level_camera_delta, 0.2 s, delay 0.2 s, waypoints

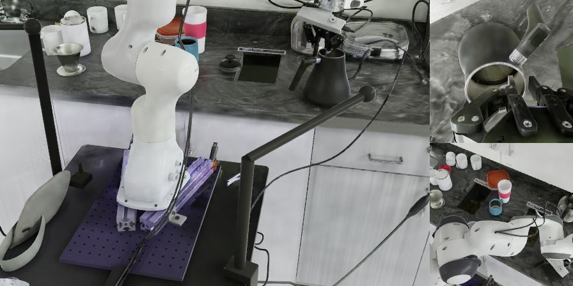R 327 665 1496, -4 98 18, -83 -13 54, 28. Camera 807, 0 56 83, 100 0 0

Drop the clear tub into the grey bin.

R459448490490505506501
